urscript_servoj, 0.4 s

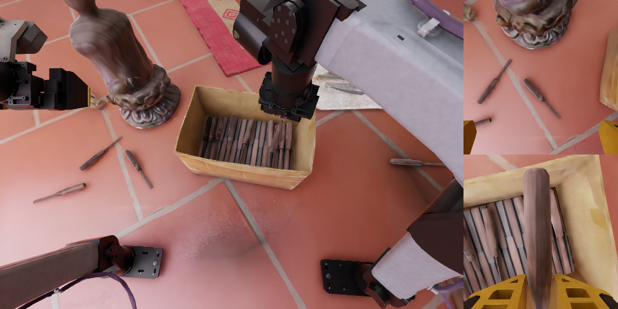R joints 40 113 119 -89 17 60, 324 -86 219, 28 -15 -95, -35 -93 5, 16. L joints 12 78 97 -83 6 10, 278 346 301, 45 -1 -89, 2 -100 2, 93. Camera 57 1 559, 42 6 -90, 6 -100 -4
servoj([0.7018, 1.9678, 2.0703, -1.5579, 0.2949, 1.0417]) # right
rq_move(212) # right
servoj([0.2173, 1.3590, 1.6911, -1.4469, 0.1062, 0.1761]) # left
rq_move(0) # left

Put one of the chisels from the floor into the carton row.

servoj([0.7304, 1.9635, 1.8321, -1.2362, 0.2808, 0.8722]) # right
rq_move(254) # right
